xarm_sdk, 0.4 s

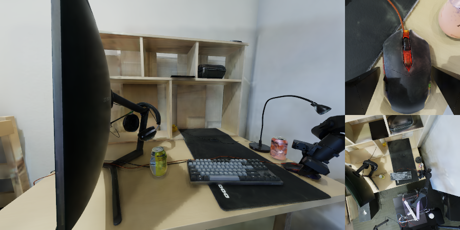R 440 -265 19, 35 22 -91, 54 -84 0, 78. Camera 77 381 343, 98 -14 -16, -14 -99 0
arm.set_servo_cartesian([439.6, -264.5, 18.5, -179.9, -24.4, 32.8])
arm.set_gripper_position(768)

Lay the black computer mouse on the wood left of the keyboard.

arm.set_servo_cartesian([439.3, -264.5, 18.5, -179.9, -24.3, 32.7])
arm.set_gripper_position(564)
